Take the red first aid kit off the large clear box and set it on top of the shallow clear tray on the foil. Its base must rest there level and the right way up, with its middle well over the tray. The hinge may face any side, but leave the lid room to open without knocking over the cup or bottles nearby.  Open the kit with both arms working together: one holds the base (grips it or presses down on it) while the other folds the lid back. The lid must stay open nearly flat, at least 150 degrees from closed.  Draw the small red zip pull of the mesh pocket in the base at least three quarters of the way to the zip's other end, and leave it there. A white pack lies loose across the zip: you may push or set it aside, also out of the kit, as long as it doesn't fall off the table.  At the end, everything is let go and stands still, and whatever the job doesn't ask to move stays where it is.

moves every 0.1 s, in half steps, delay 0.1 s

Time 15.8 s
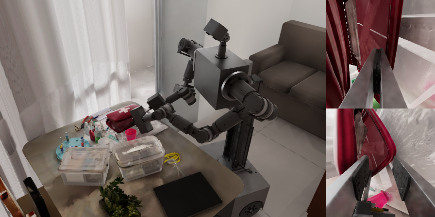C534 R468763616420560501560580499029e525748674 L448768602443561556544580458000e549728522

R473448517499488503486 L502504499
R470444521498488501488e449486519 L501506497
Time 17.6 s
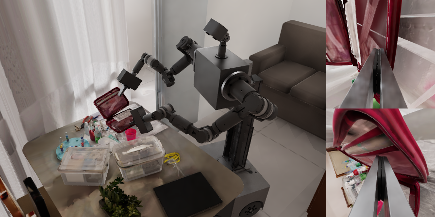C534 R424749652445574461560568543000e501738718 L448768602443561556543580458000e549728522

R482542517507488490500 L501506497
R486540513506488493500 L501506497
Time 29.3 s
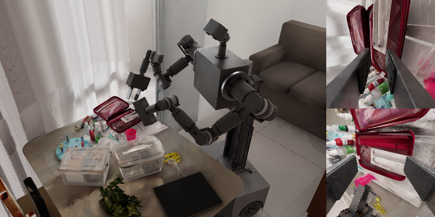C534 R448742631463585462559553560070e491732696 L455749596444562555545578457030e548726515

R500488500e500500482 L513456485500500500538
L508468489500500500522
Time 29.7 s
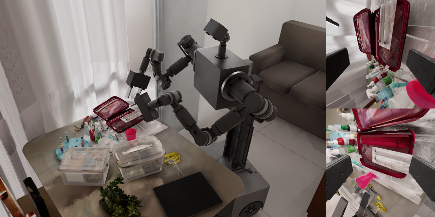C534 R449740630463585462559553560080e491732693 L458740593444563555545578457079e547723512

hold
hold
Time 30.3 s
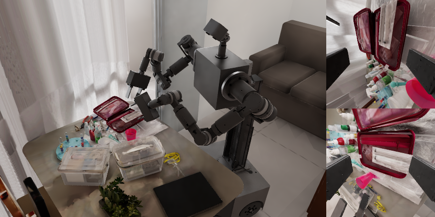C534 R449740630463585462559553560080e491732693 L458740593444563554546578457079e546722511

hold
hold
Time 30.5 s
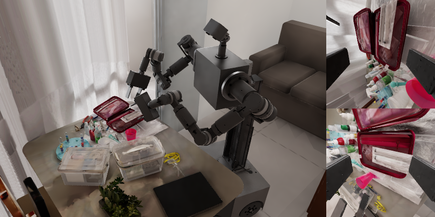C534 R449740630463585462559553560080e491732693 L458740593444563554546578457079e546722511

hold
hold
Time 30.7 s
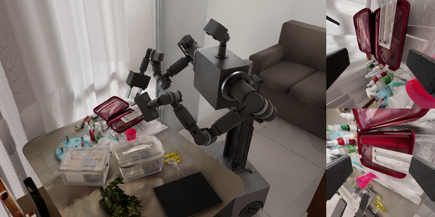C534 R449740630463585462559553560080e491732693 L458740593444563554546578457079e546722511

hold
hold
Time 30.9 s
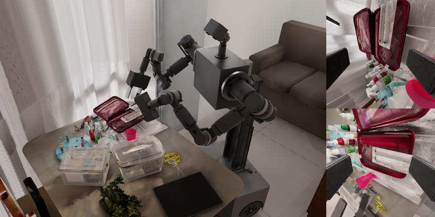C534 R449740630463585462559553560080e491732693 L458740593444563554546578457079e546722511

hold
hold
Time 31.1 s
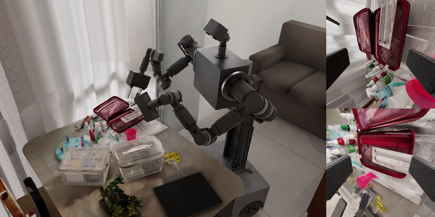C534 R449740630463585462559553560080e491732693 L458740593444563554546578457079e546722511

done
